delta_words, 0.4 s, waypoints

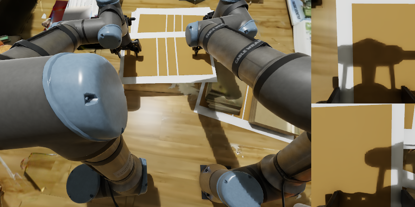R 238 656 518, -5 100 0, 100 5 1, 88. L -159 653 511, 5 100 0, 100 -5 2, 88. Camera 753, -2 94 35, 100 3 0

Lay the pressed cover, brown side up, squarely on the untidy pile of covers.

R right 28 up 3 away 109 cw 3 L right 41 down 1 away 129 cw 4
